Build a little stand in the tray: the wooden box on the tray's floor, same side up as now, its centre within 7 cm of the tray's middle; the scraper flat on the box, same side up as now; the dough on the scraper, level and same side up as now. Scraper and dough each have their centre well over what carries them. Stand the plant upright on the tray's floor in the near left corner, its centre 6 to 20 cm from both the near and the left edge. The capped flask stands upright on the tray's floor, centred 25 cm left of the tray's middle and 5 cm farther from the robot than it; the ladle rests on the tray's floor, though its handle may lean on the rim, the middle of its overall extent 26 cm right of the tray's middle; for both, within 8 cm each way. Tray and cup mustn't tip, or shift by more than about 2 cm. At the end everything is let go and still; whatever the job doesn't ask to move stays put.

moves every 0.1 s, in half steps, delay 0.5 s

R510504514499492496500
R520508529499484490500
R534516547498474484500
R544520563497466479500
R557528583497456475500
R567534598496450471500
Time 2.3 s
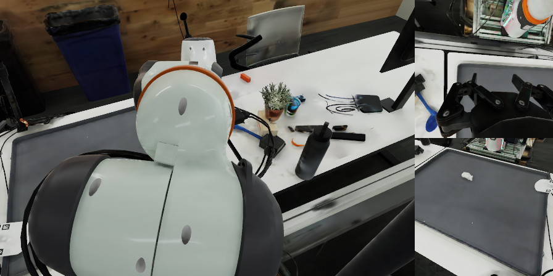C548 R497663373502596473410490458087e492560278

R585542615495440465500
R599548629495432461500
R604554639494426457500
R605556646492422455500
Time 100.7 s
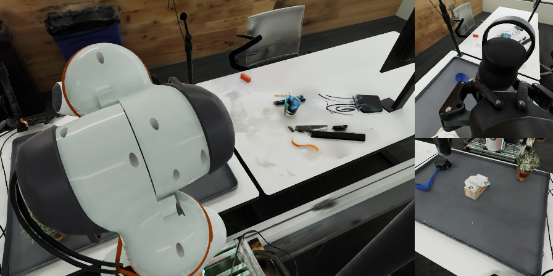C548 R457650423552557563576501435075e483557296

R311506466496464497490
R309506464496464497490
R309506464496464497490
R309506466498464498490
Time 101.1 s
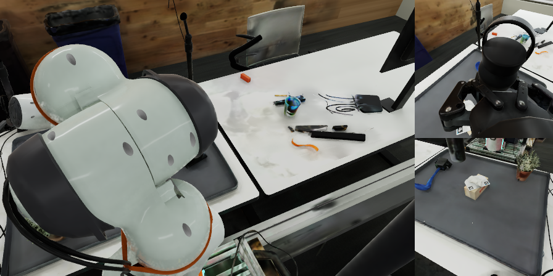C548 R428649419539556573588501452075e478557299

R307506468498462498490
R306506469501462496490
R320512471501464496490
R334518475501468496490
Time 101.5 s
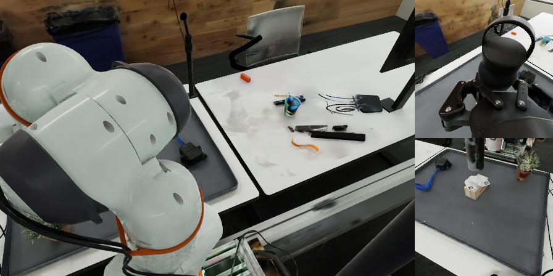C548 R399650413524557578595501470075e471558304

R369536482500474498490
R397550488500480498490
R430566493500488498490
R452576493500492498490
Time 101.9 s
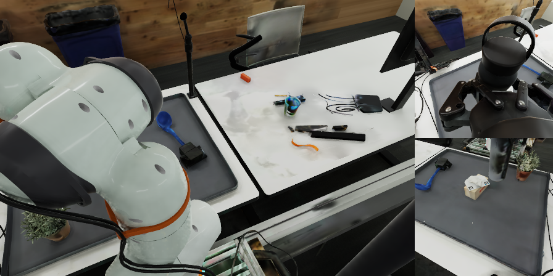C548 R371650407508557581599501489075e463561310

R469580494
R479582493
R485582492
R487580492
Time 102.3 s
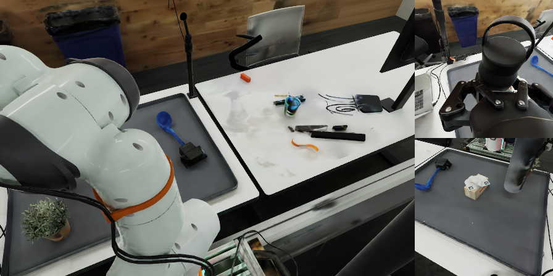C548 R354656405499558582600499501075e454564317

R489566492503502505490
R489552492503502505490
R491534495503502505490
R493520495503502505490
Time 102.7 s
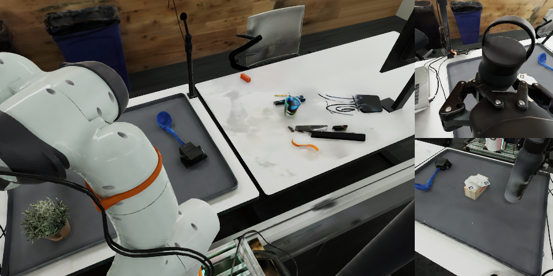C548 R352669405499558581600498503075e448568322

R495514495503500505490
R495512493503500505490
R495514493
R495516491
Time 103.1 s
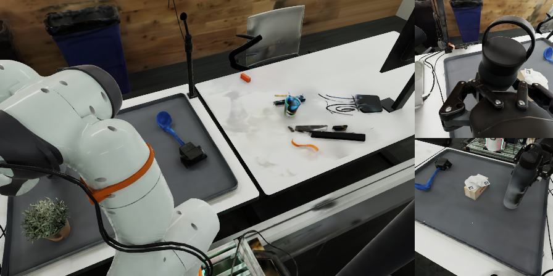C548 R351679405499559581600498503075e444572326

R495510491
R495506491
R495502491
R495502491
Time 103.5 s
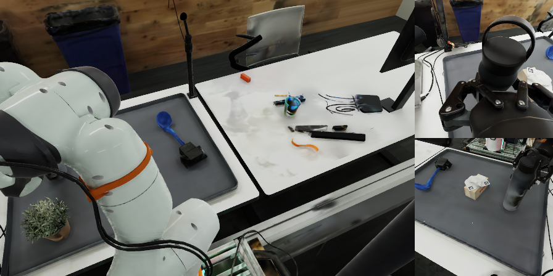C548 R351682405498559581600498503075e443573327

R495502491
R495502491
R497502492
R499502494
